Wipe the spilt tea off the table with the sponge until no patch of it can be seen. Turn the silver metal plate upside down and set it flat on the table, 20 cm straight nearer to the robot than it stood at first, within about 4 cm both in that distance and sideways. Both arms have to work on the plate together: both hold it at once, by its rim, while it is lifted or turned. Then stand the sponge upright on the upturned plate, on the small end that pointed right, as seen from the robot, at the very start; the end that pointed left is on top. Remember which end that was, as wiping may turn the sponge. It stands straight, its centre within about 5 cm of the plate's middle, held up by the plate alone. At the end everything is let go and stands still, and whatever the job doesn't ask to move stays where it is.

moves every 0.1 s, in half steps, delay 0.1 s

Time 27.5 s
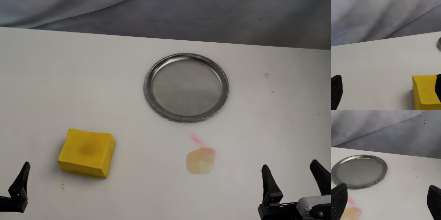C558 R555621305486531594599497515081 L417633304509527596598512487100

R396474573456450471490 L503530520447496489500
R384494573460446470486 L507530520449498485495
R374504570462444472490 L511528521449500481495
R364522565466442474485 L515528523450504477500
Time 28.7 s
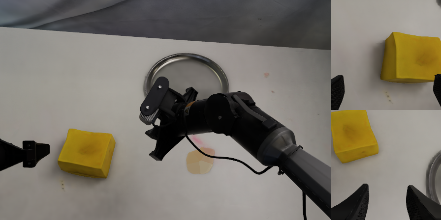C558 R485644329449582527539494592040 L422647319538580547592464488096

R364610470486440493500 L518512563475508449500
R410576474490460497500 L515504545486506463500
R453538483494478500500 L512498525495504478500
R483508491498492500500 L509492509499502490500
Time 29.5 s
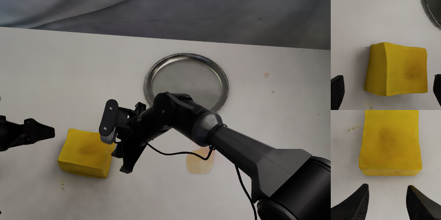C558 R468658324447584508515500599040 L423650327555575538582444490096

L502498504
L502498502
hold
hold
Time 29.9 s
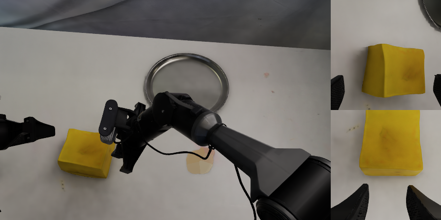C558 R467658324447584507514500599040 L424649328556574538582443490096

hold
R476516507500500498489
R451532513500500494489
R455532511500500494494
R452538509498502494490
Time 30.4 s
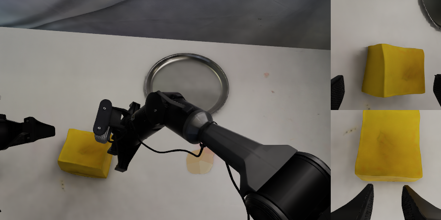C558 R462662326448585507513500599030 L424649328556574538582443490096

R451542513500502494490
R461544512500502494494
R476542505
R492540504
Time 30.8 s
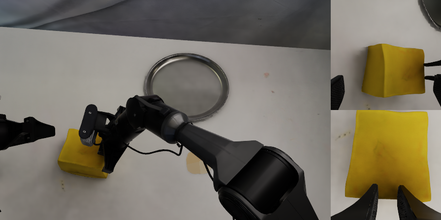C558 R456669327451587505513501599020 L424649328556574538582443490096

R496536506
R496530504
R498524500
R504522498
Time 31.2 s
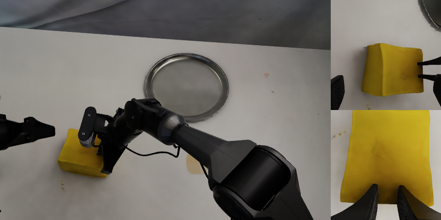C558 R455671328450586507513500599020 L424649328556574538582443490096

R508522498
R514520495 L508502500498502494500
R520520495 L518502501495502486500
R526520492 L528504500495504482500
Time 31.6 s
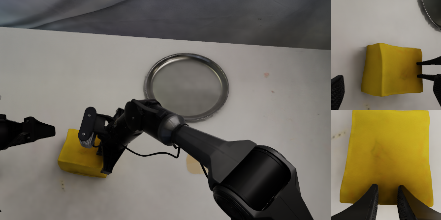C558 R455671328450586508513499599020 L425650328558573537580441491096

R529520490 L530506500495504480500
R535520490 L532506498495504480500
R539520490496502496500 L532508496493506478500
R539520490496502496500 L534508494493506478500
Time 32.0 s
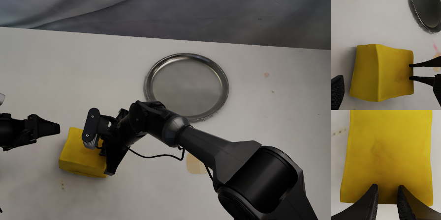C558 R458671327449586508513498599020 L428650329565567535574433492096

R537518490496500496500 L532508492493506480500
R533516490496500496500 L528508492495506484500
R530516492 L527508490493506486500
R526514492 L527510488493506486500
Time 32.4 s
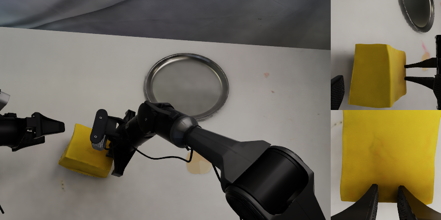C558 R462671327449586507513499599020 L432650329572562532567426492096

R524512493 L527510488493504484500
R520510493 L521508489495504488500
R514508493 L517506489496504492500
R510506493 L511506489498504496500
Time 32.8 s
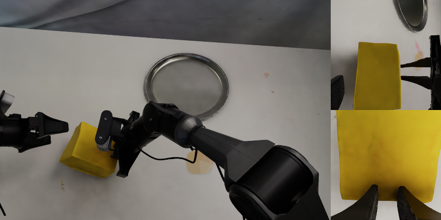C558 R464672326450586507513500599020 L434651329575558531563423493096

R508506494 L509506489
R508506494 L509506489
R506506496 L509506489
R504504498 L507506490
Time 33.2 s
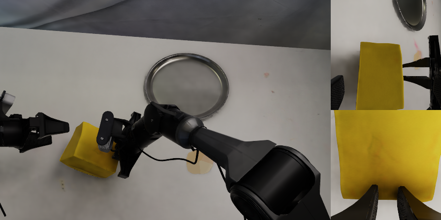C558 R465673326450587507513500599020 L434651329576558530562422493096

L506504494
L502502498
hold
hold
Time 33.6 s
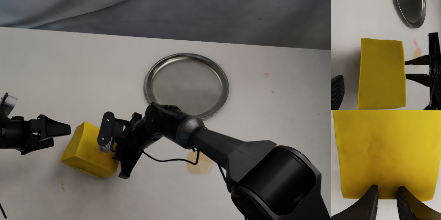C558 R465673326450587506513500599020 L435652328576558529562422493096

hold
L510520495500500498500
L521538491498502496500
L533550490
L534550494
L522536501502496502500
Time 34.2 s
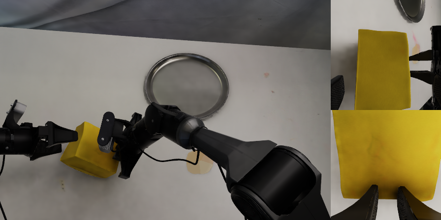C558 R465673326450587506513500599020 L441658325579556526559419493096

L520530503502496502495
L518526503502496504495
L520526501
L516522501
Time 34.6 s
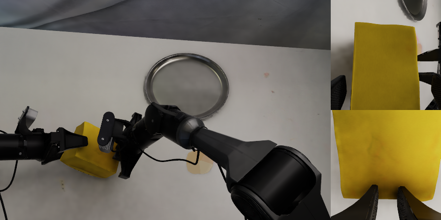C558 R465673326450587506513500599020 L445661325579555527559419493091

L510518503
L506516504500498504495
L506518502500498504495
L508518501
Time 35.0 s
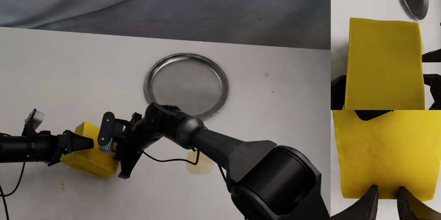C558 R465673326450587506513500599020 L447663325579555527559419493087

L510518501
L504514502
L500510502500498504464
L496508502500498504464
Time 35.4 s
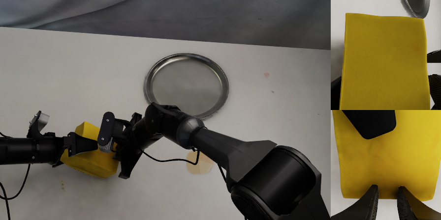C558 R465673326450587506513500599020 L449665325579555528559419493073

L496506500500498504478
L496506500500500502494
L496504500500500502495
R498498502 L496504500500500502495
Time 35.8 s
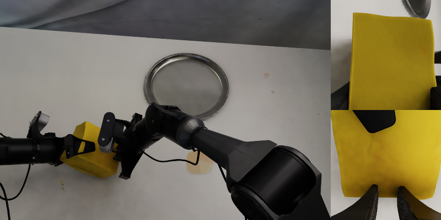C558 R466673325451587506513501599020 L449665325578555528559420493056

L496504500500500502505
L496504500
L496504500
L498504500
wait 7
R528466498
R558434494
R599422512502516498500
R628426534506532496500
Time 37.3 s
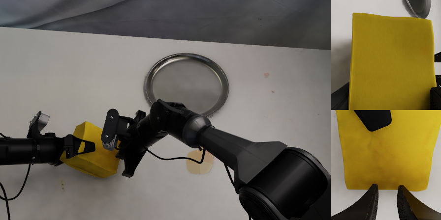C558 R471666326450586507515500599020 L449665325578555528559420492056

R645440543506546494500 L498492500
R651448545508554494500 L500480500
R653450537508556496500 L516470501505506518500
R654450530510556497500 L532460504512514533500
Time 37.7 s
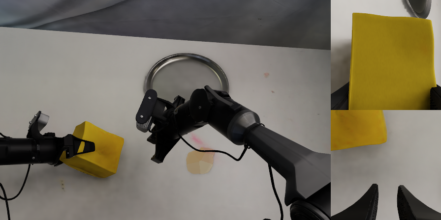C558 R495657334457587523540496592020 L449665325577558528562422492056

R658452520512558497500 L546452505517522543500
R659456510512558497500 L551448507519524545500
R660458498514560497500 L551444507519522545500
R660462490514560497500 L551444507521522545500
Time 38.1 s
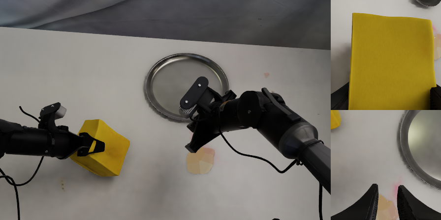C558 R522649337468586540566491574020 L457660325562575524579443476056

R655466476514560499500 L553446507521520545500
R652470468514560499500 L553450509521520547500
R646474457516560499500 L571458518516516539500
R641478451518562499500 L588464527516512533500
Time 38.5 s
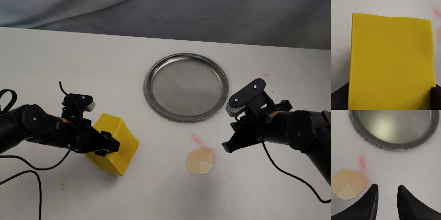C558 R547643332484583554587486548020 L467654326544586525586468459056

R633482442518562499500 L606480533512508527500
R628486436518560499500 L616492533508508526500
R620490428520560499500 L622498534506506526500
R612494425520558497500 L623498536508506526500
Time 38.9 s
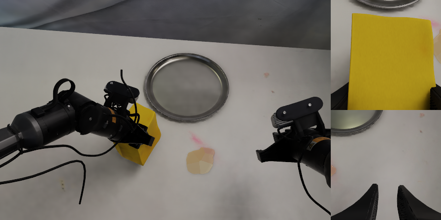C558 R570640322504578563597483515020 L486655332532591527585484451056

R573498449516540497500 L621496537508506526500
R538498474510522497500 L619494539509504523500
R516496493506508498500 L574490523505500516500
R508496498 L531486510503496510500
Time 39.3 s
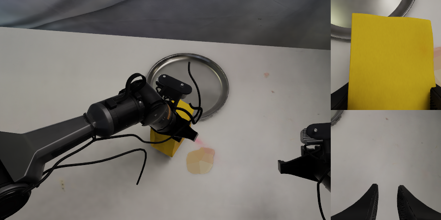C558 R579640315516574565598481498020 L507658338523593530583497445056

R506498498 L500480500500494504500
R506498498 L494476502500494502500
R504498498 L494476502
L496476502
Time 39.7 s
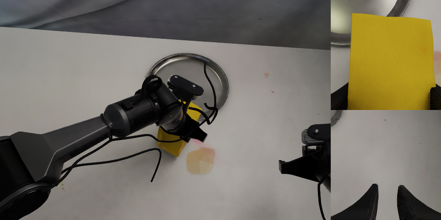C558 R579640315516573566598481497020 L508658338521593529583499445056

L496480502
L498484500
L498488500
L500490500
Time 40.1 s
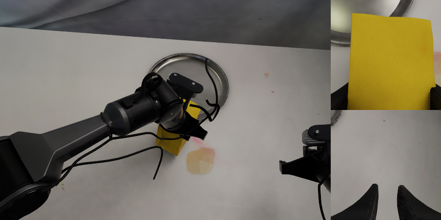C558 R579640315517573566598481496020 L507657338519594529584499446056

L500492500
hold
hold
hold
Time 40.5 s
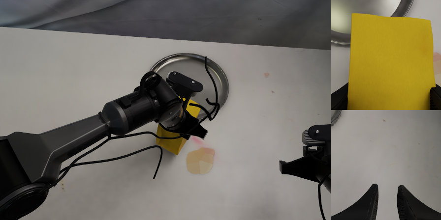C558 R579640315517573566598481496020 L507655338520593530584499446056

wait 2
L510520493
L519538485
L531550476
L542560469
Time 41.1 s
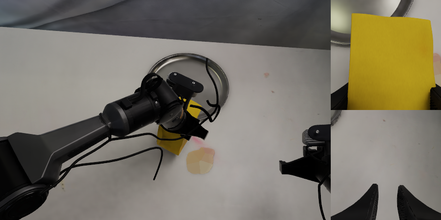C558 R579640315517573566598481496020 L509657337520593531585499447056

L558550460
L569534456
L560518464
L560512460
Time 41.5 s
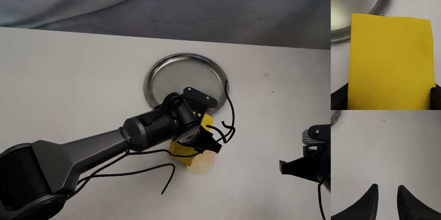C558 R579640315517573566598481496020 L519661331521593531585499447056

L561516456
L550516465
L537516454
L525514444
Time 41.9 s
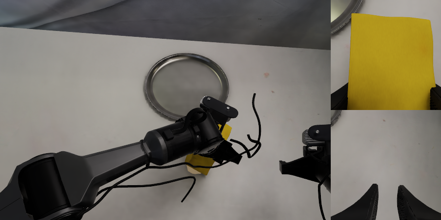C558 R579640315517573566598481496020 L527662324521593531584498446056

L489514459
L458514471
L434514502
L426512529
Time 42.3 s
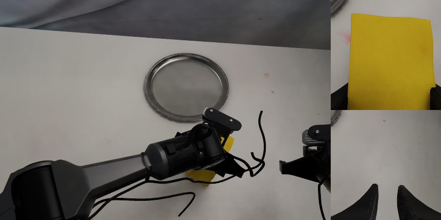C558 R579640315517573566598481496020 L524662318520593530584499446056

L440512536
L436510540
L434508540
L448506531
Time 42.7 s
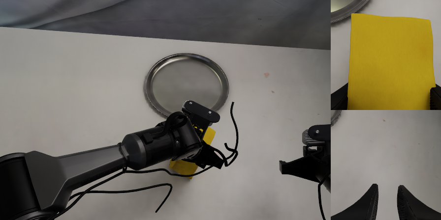C558 R579640315517573566598481496020 L513662325519593531585500447056

L442486534
L436464534
L423464523500498496500
L414474509500494498500
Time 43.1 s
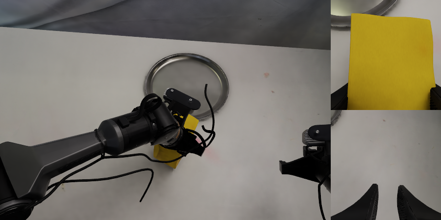C558 R579640315517573566598481496020 L502656331520593532585500447056

L418492495498492500500
L421502489498492498500
L419506487498490498500
L417508483500490498500
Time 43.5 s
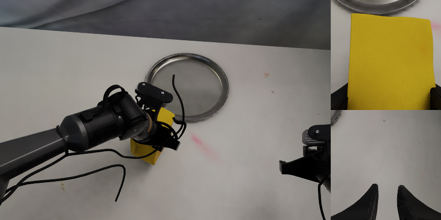C558 R579640315517573566598481496020 L488655330517593532588500453056

L439508486500492498500
L439508488500492496500
L433506488500492496500
L419506485500490498500
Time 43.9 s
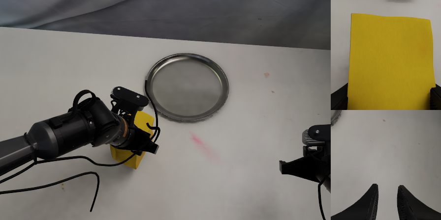C558 R579640315517573566598481496020 L476655327516593533591500458056

L437508488500492498500
L439508486500492498500
L433510484500492498500
L423510483500490498500
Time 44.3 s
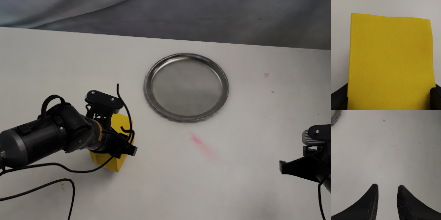C558 R579640315517573566598481496020 L464655325514593534593500463056

L437510486500492498500
L447508487500494498500
L457508489
L461508490500496498500
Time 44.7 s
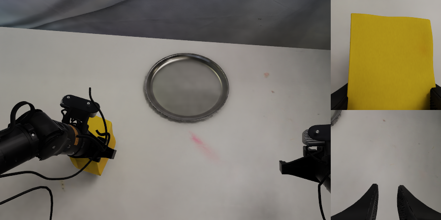C558 R579640315517573566598481496020 L453655323512593535595500467055

L467508492
L473508492500496498500
L480508493
L484508493
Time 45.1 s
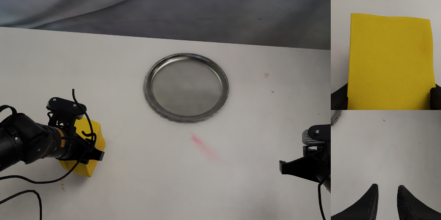C558 R579640315517573566598481496020 L448655322511593535595500470055

L486508495500498496500
L486508495
L486508495
L490508497500498498500
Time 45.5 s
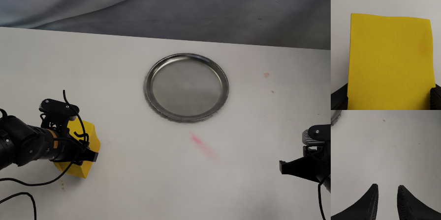C558 R579640315517573566598481496020 L445655321511593536596500471055

L496508498
L502506498
L502506498
L502508498
L502506500
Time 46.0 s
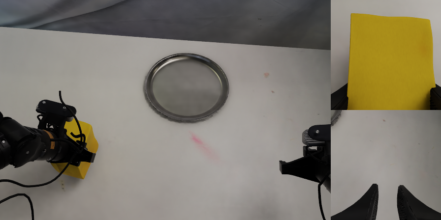C558 R579640315517573566598481496020 L444655321511593536596500471055

L502504500
hold
hold
hold
